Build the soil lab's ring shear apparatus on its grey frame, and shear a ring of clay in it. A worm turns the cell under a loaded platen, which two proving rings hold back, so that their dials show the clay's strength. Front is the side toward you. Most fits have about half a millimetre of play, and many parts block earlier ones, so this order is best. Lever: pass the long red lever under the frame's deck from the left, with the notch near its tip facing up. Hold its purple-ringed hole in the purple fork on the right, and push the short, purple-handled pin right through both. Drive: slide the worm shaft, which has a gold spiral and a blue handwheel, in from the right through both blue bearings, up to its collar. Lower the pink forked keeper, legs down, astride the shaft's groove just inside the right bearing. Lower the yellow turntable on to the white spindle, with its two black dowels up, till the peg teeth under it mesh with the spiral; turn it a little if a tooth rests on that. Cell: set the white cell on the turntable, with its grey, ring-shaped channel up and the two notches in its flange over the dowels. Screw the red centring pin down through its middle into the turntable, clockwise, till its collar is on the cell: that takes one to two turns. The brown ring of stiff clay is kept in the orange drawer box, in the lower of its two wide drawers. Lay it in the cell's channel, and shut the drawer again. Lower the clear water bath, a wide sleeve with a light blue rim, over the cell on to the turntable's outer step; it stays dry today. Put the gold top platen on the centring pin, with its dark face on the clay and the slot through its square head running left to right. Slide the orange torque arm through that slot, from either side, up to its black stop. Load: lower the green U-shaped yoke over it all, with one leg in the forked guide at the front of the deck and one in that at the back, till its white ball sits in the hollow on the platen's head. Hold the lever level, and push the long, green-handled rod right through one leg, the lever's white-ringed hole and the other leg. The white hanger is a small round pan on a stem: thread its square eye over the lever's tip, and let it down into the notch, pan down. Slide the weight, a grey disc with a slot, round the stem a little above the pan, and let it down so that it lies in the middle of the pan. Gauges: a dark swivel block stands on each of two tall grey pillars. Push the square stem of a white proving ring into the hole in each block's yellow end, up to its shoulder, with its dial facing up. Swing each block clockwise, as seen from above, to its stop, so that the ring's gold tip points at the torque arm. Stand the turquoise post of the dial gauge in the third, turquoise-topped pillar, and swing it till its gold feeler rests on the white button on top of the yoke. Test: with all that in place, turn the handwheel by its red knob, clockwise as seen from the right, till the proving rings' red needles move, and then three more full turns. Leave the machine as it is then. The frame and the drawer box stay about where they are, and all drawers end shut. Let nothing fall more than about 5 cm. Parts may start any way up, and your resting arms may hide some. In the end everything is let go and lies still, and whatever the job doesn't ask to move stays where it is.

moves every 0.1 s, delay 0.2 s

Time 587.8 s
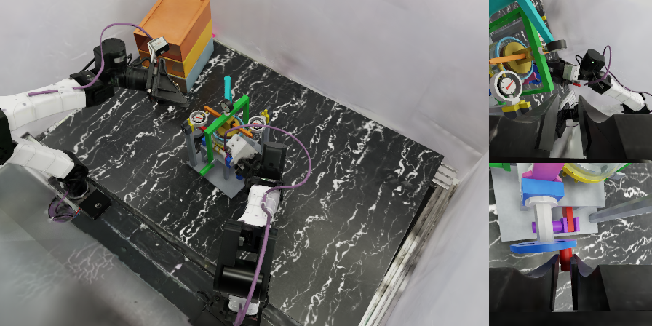C558 R510753403470563571567461563016 L467704424599512494509408461026

R480521477487497510500
R483517480489496508500
R488511486492496506500
R494506492495496503500
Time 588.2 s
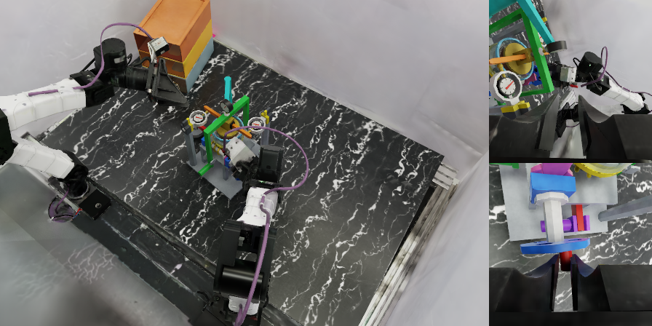C558 R507756399468566568570468564016 L467704424599512494509408461026

R495505493496497502500
R495505493496497502500
R495505493496497502500
R495505493496496502500
R495505493496496502500
R495505493496496502500
R495505493496497502500
R495505493496497502500
R495505493496496502500
R495505493496496502500
R492505491496496503500
R489505489495496503500
R487504487495496503500
R485503484495496503500
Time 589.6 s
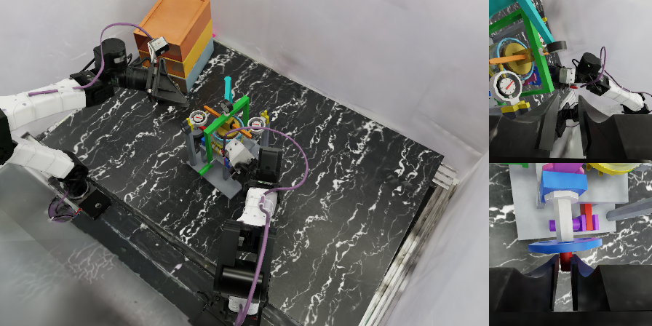C558 R506757399467567567571471564016 L467704424599512494509408461026

R485500484497496502500
R486498485498496501500
R488495487498497501500
R489494488498497500500
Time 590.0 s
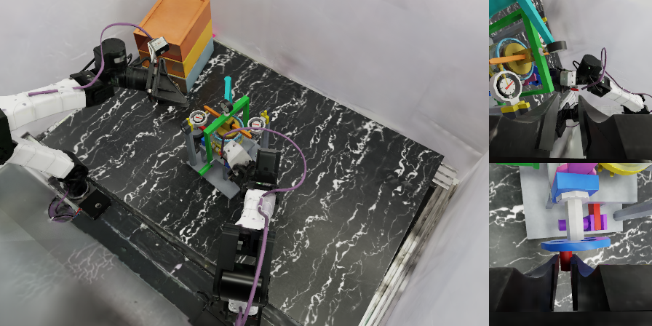C558 R504757396465567565571474565016 L467704424599512494509408461026

R491492489498497500500
R491490490499497500500
R493488492
R495486493
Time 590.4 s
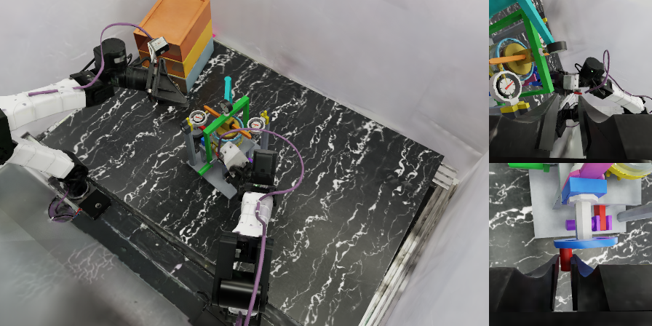C558 R502755394464568564571475566016 L467704424599512494509408461026

R497484495
R498482496
R500480498
R501478500
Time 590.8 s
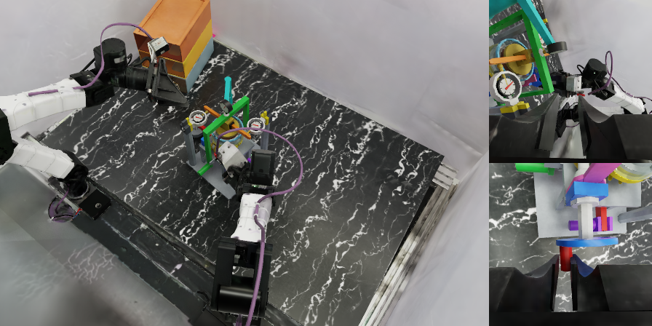C558 R500754393463568564571476566015 L467704424599512494509408461026

R503477502
R506476505502498498500
R508476507503498497500
R510476510504498497500
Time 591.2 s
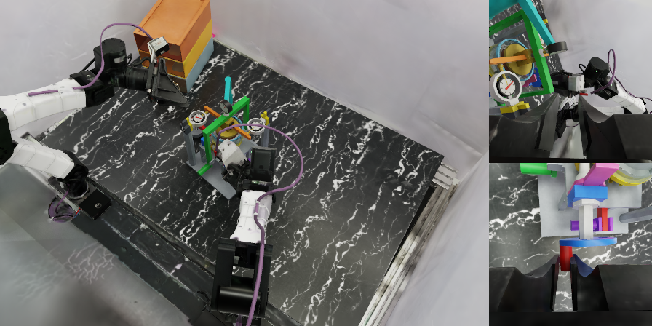C558 R500752392462569561571479567015 L467704424599512494509408461026

R512478512504498497500
R514479514505498496500
R513479515506498496500
R515479517507498496500
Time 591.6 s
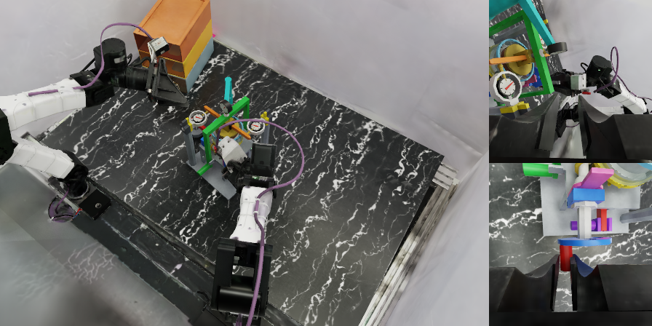C558 R500750392461571559571482568015 L467704424599512494509408461026

R517479519508498495500
R518478520509498495500
R518478520510498494500
R518478520511498493500
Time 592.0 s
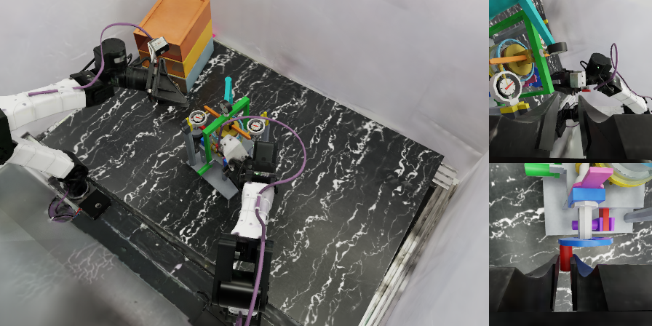C558 R500750392459572556571486569015 L467704424599512494509408461026

R518478520511498492500
R518478520511498492500
R518478520512499492500
R518478520512499492500
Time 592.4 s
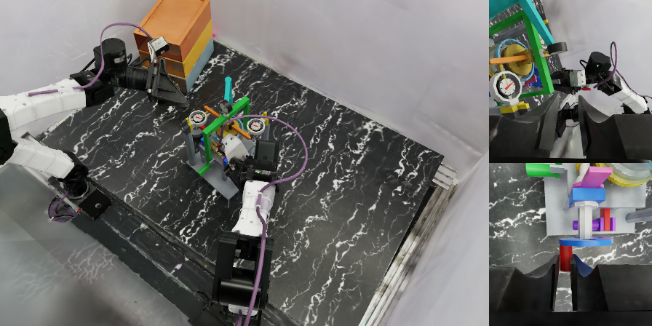C558 R500750392458572556571488569015 L467704424599512494509408461026

R517480520512499492500
R516482519511499492500
R515485518510500492500
R514488517509501492500
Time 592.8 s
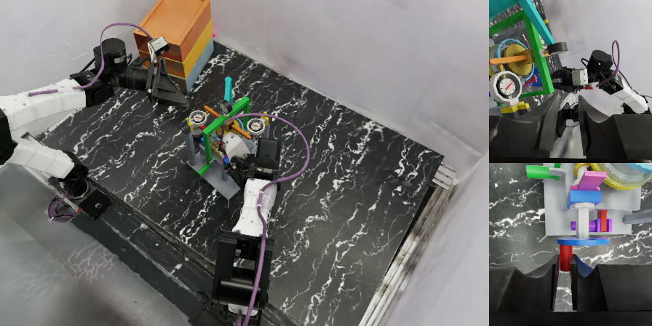C558 R500748392457571556570487570015 L467704424599512494509408461026

R511491515508501493500
R510493513507502494500
R509494513507502495500
R509494513507502495500
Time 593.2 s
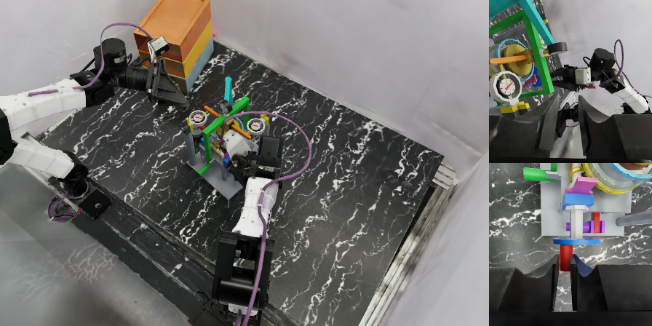C558 R501746393457570557568484571015 L467704424599512494509408461026

R509494512507502495500
R509494512507502495500
R509494512507502495500
R509494512507502495500
R509494512507502495500
R509494512507502495500
R509494512507502495500
R509494512507502495500
R511493514507503494500
R513493515508503494500
R515494518508503494500
R517495520508503494500
R519497522508503494500
R519501522506503495500
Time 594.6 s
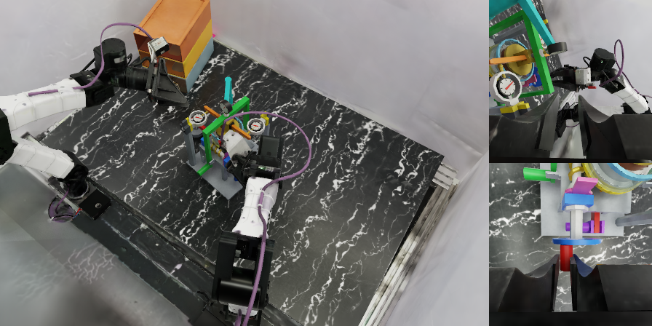C558 R502746394458570557568483571015 L467704424599512494509408461026

R511508513502502498500
R506508509
R504509507
R504510506
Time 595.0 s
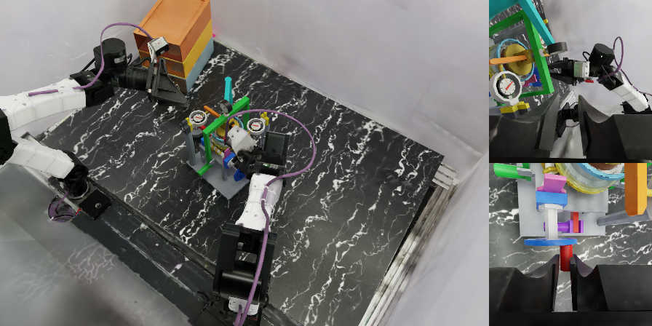C558 R507746399463569562568474569015 L467704424599512494509408461026

R503512506
R502513505
R502515504
R501516503
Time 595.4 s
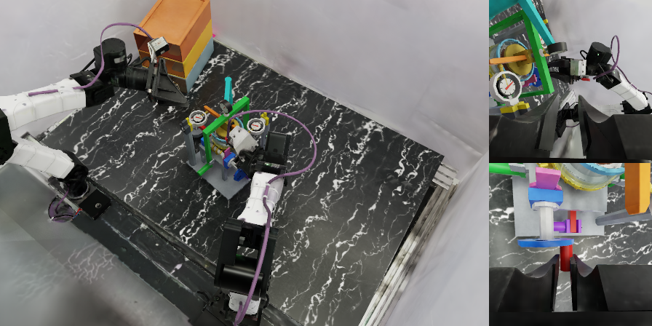C558 R508748401463569562568474569015 L467704424599512494509408461026

R500519502
R499521501
R497523500
R495523498
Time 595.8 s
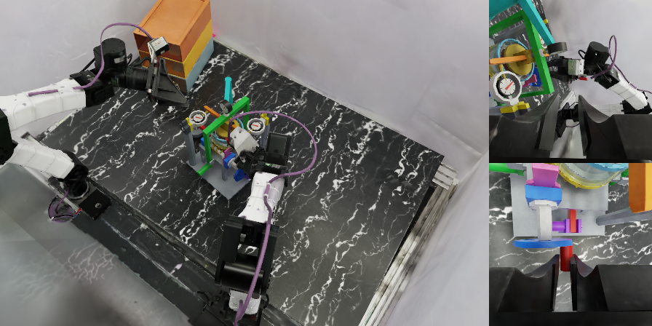C558 R508750401463569562568474569015 L467704424599512494509408461026

R495520497
R494520496
R493520495498502502500
R492520494498502502500
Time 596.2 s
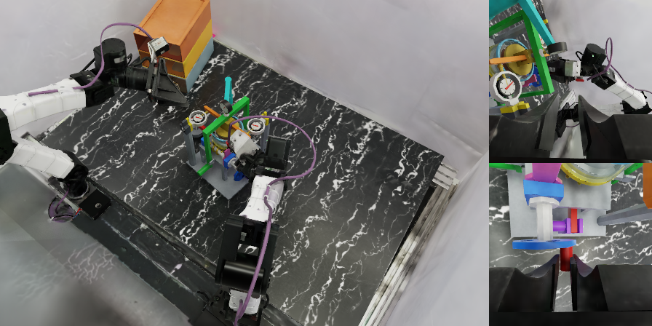C558 R508752401463568563568473568015 L467704424599512494509408461026

R490521492498502502500
R489520491497502502500
R488521490497502502500
R490521490495502502500
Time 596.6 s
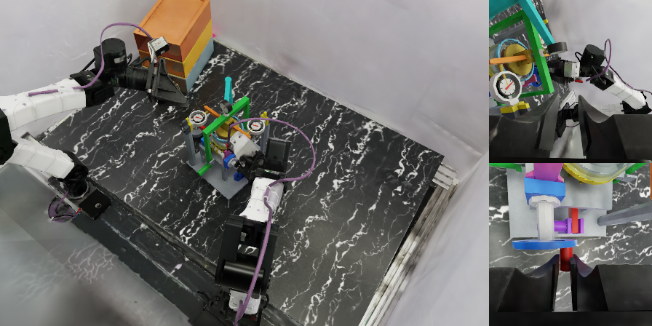C558 R508753401463567565567471568015 L467704424599512494509408461026

R491521490495502503500
R491521490494502503500
R491521490494502503500
R490521490494502503500
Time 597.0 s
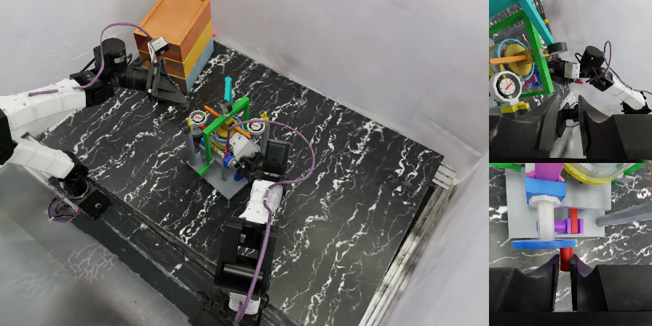C558 R508753401464566566567470567015 L467704424599512494509408461026

R491521490494502503500
R491521490494502503500
R491521490494502503500
R491521490494502503500
R491521490494502503500
R491521490494502503500
R491521490494502503500
R491521490494502503500
R500500500500500500500
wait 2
R497501500
R496501500498500501500
R496501500496501502500
R496503500495501502500
R495506499494501503500
R494510498496501503500
R493513497497501502500
R492515496497501502500
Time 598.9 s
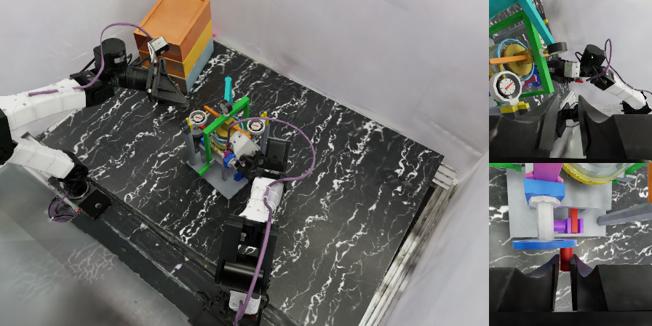C558 R508753401463567564567472568015 L467704424599512494509408461026

R490518494497501502500
R490520491497502502500
R488521489497502502500
R486520487497502502500
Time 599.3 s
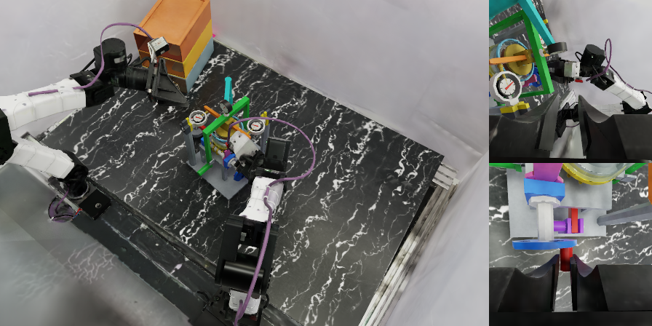C558 R508753401463567564568472568015 L467704424599512494509408461026

R483520484496502503500
R481520482495501504500
R479520479493501505500
R477518477492501507500
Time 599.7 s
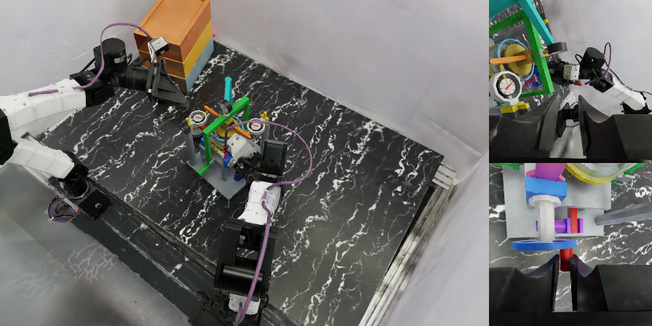C558 R508753401467566567567467566015 L467704424599512494509408461026

R475517474491501508500
R473515472491500509500
R471513470490500510500
R470511469489499511500
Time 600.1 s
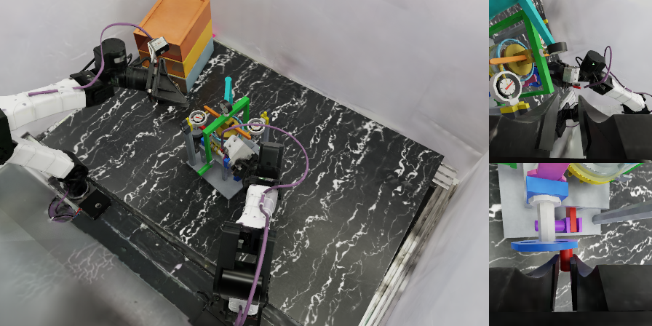C558 R508753401470566569567463564015 L467704424599512494509408461026

R468509467489499512500
R468507467489498512500
R468505467489497512500
R468507467488497512500
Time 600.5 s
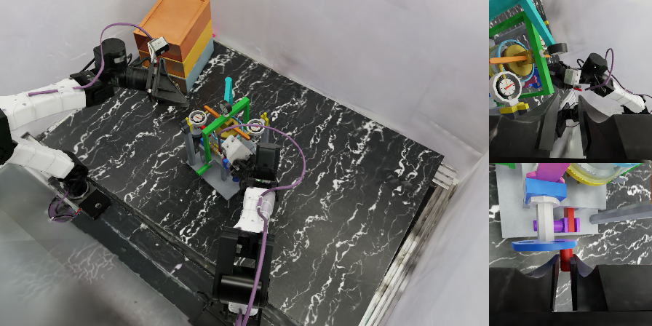C558 R508751400473565571567461562015 L467704424599512494509408461026

R469509468486496513500
R470510469486496513500
R472509471485496513500
R474507473486496512500
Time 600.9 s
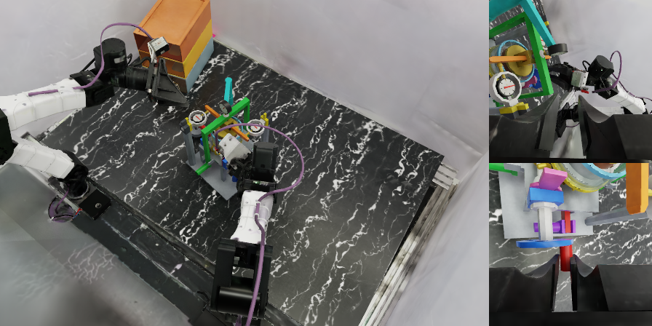C558 R507747399473564572568459561015 L467704424599512494509408461026

R476506475486496512500
R479505478488497511500
R481503481489497510500
R485502484490497509500
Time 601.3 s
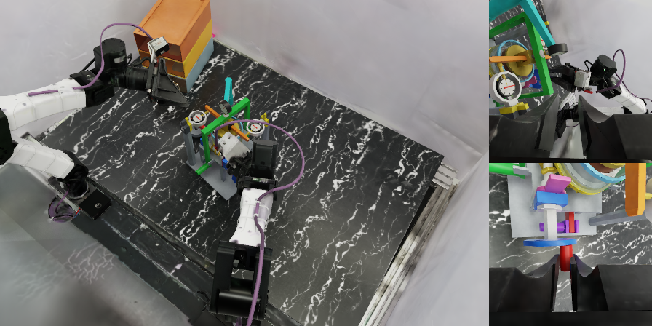C558 R505746398471565570568463563015 L467704424599512494509408461026

R488500487491498509500
R488502489492498508500
R488502491494498507500
R488502491495498507500
